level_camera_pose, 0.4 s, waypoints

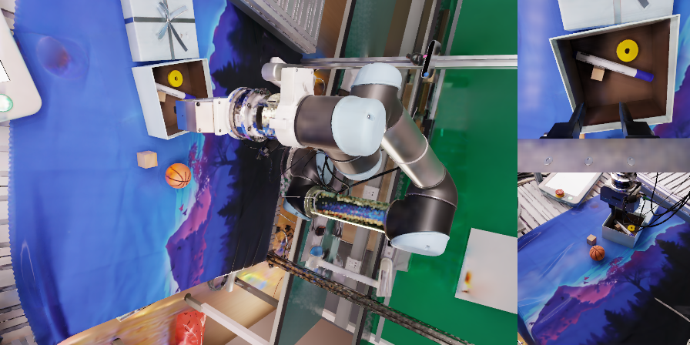R 383 479 -68, 0 100 0, 100 0 -3, 42. Camera 579, 75 58 -33, 61 -79 0
R596620233500600500600500497042

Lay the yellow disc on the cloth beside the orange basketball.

R606620247500600500600500499043
